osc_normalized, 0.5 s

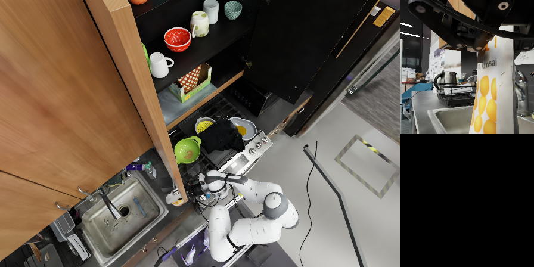R 313 50 365, 36 88 -30, 93 -38 0, 32. Camera 30 103 1817, 34 -27 -90, -62 -79 0

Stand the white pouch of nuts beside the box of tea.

[-0.017, 0.020, -0.204, -0.004, -0.010, -0.046, 1.00]
